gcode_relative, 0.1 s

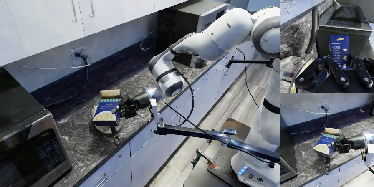R 545 313 190, 41 88 -25, 2 26 97, 41. Camera 57 716 798, 51 -60 -62, -76 -65 0

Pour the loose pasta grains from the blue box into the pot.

G91 G1 X3.8 Y-0.7 Z1.9 A3.3 B4.1 C-0.9 S24.7
